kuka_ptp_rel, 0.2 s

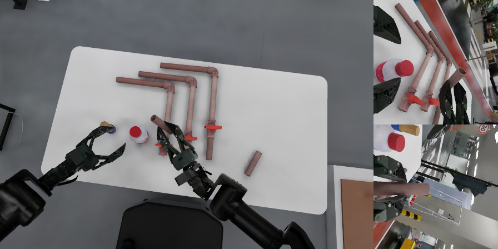R joints -36 -35 76 -93 -21 -14 -23, 508 62 178, 75 66 3, 62 -71 33, 25. L joints 15 68 -9 -122 39 14 -8, 454 218 148, 69 -54 -48, -69 -70 -20, 68. Camera 358 -42 964, 20 3 -98, 14 -99 0

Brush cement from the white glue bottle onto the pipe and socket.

R: GRIP(0.0)
L: PTP_REL {A1 3.37, A2 -5.87, A3 -0.73, A4 1.21, A5 -1.35, A6 -5.47, A7 4.29}
L: GRIP(68.2)
